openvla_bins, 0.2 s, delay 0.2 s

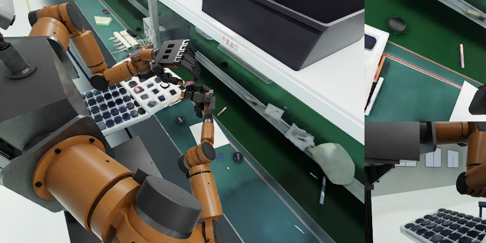R 12 -126 831, -95 -28 9, -14 16 -98, 81, tips -96 -68 154, -126 -150 150, -102 -171 148, -37 -90 42, -19 -109 34. L 27 -195 831, 46 63 63, 89 -35 -30, 50, tips -93 72 150, -112 134 149, -77 141 150, -37 91 42, -19 109 35. Camera 823, 0 -60 -80

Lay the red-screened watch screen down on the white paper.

135 127 129 123 111 158 135 128 128 128 128 128 128 128 128 128 128 128 128 128 128 128 128 128 128 128 128 128 81 128 128 128 128 128 128 128 128 128 128 128 128 128 128 128
